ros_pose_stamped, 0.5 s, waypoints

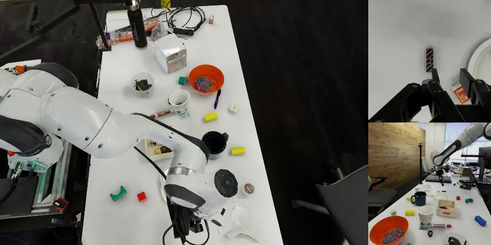R 574 -318 101, -29 -12 -95, -19 98 -7, 34. Camera 565 -399 999, 3 45 -89, 100 -8 -1
pose: {position: {x: 0.5738, y: -0.3182, z: 0.1008}, orientation: {x: 0.088, y: -0.983, z: 0.048, w: 0.153}}
gripper: {position: 0.0341}

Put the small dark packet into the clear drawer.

pose: {position: {x: 0.5879, y: -0.3378, z: 0.0705}, orientation: {x: 0.094, y: -0.981, z: 0.018, w: 0.169}}
gripper: {position: 0.0340}
